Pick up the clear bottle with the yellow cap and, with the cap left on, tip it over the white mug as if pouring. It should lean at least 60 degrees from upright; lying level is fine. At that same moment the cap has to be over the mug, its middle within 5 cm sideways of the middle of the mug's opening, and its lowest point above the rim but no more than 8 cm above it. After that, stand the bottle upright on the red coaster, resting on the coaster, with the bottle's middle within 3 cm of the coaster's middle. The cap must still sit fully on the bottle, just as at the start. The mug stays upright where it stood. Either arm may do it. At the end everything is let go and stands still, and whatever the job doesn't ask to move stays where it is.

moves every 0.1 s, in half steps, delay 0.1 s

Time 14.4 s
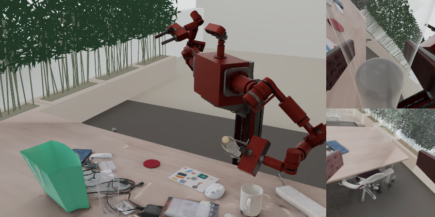C520 R494596820412533465456476587094e552616893 L574683621431499573550427546060e671677614

L414492573474518525490
L409494569476518525490e410566484
L408494565477518523490e398566482
L405496561477516522490
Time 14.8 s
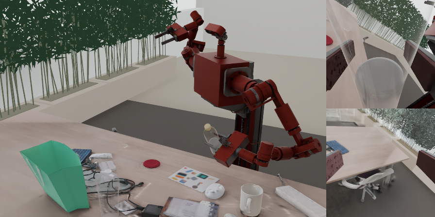C520 R494596820412533465456476587094e552616893 L556682637442502582568447550060e655690611

L402496558477516523490
L400496553477516523490
L397498550479514522490
L393500544480514520490
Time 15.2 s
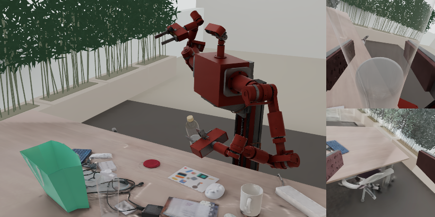C520 R494596820412533465456476587094e552616893 L535682649452508587581467548060e629699607

L393502542481514518490
L390504534482514519490
L391512531484512515490
L387516523484510515490
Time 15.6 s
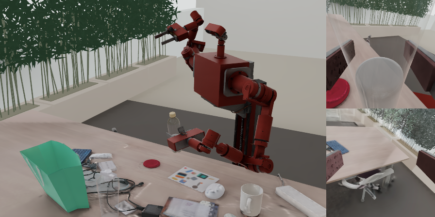C520 R494596820412533465456476587094e552616893 L512684658459514590589485543060e601700606

L388522517486510514490
L406530508490508511490
L425536502491506507490
L456538499494504504490
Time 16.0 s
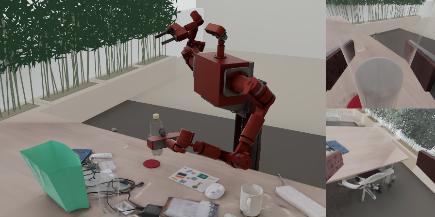C520 R494596820412533465456476587094e552616893 L490690660464519591593498537060e581695607

L477542498497502503490
L490536498
L497528501
L500520500
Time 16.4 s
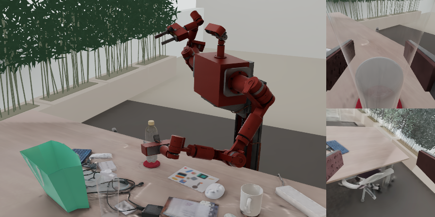C520 R494596820412533465456476587094e552616893 L486699660465521591593500536060e576693607

L500514500
L500508500
L500504500
hold
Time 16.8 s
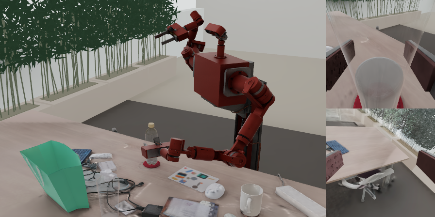C520 R494596820412533465456476587094e552616893 L486701660465521591593500536060e576693608

hold
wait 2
L500502500500500500535
L500500500500500500535
L507496481500500500526
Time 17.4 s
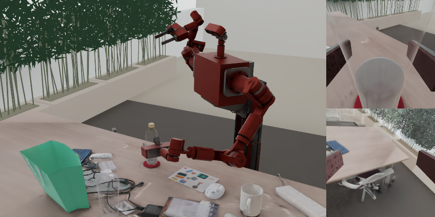C520 R494596820412533465456476587094e552616893 L486701660465521591593501536078e577693607

L513494464500500500507
L523480438
L532468418
L530458417
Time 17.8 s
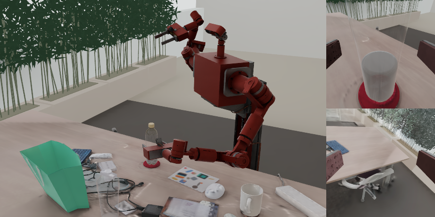C520 R494596820412533465456476587094e552616893 L490698651465520592593501536094e578692603

L527452427
L518458449
L512468468
L505484485
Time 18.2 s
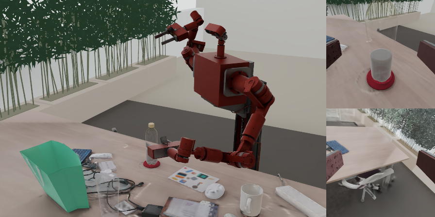C520 R494596820412533465456476587094e552616893 L494689637465520591593501536094e580689594

L501496496
hold
hold
hold
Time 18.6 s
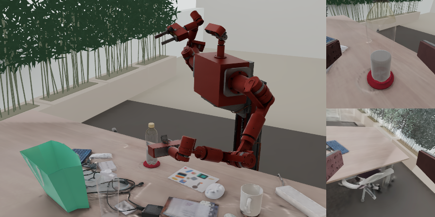C520 R494596820412533465456476587094e552616893 L495687636465520591593501536094e580688593

hold
hold
hold
hold
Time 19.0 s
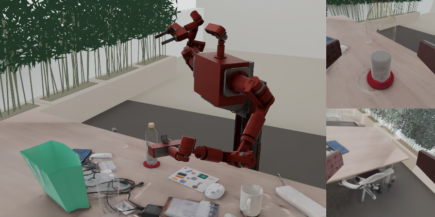C520 R494596820412533465456476587094e552616893 L495687636465520591593501536094e580688593

hold
hold
hold
hold
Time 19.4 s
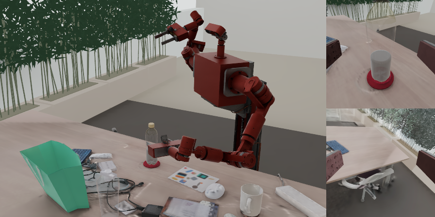C520 R494596820412533465456476587094e552616893 L495687636465520591593501536094e580688593

hold
hold
hold
hold
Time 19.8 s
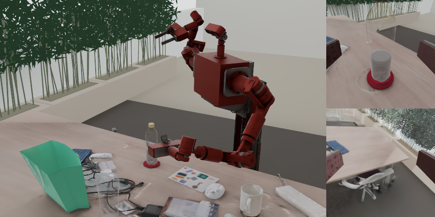C520 R494596820412533465456476587094e552616893 L495687636465520591593501536094e580688593

done
